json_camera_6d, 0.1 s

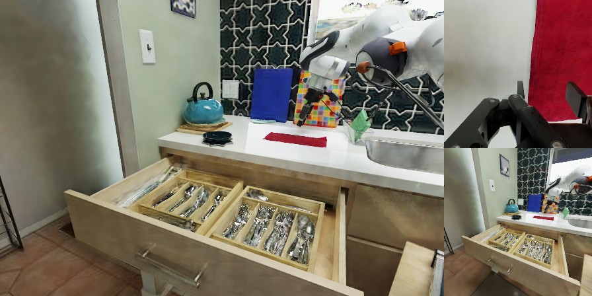R 367 -113 1076, -30 88 37, -49 20 -85, 53. Camera 310, 0 -94 -33
{"arm": {"position": [0.367, -0.113, 1.076], "rotation": [0.821, 0.437, -0.368, -0.486, 0.197, -0.851], "gripper": 0.053}}

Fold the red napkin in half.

{"arm": {"position": [0.389, -0.156, 1.028], "rotation": [0.819, 0.447, -0.360, -0.494, 0.229, -0.839], "gripper": 0.072}}
